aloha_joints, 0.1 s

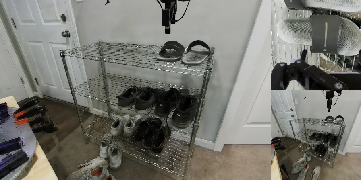R joints -37 28 21 -91 5 136 -130, 729 -218 285, 36 9 -93, -88 -30 -37, 88. Camera 127 -579 342, 63 62 -47, 69 -72 -3
[-0.643, 0.493, 0.364, -1.592, 0.086, 2.372, -2.272, 1.00]

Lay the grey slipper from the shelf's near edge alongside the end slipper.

[-0.656, 0.495, 0.378, -1.602, 0.096, 2.388, -2.285, 1.00]
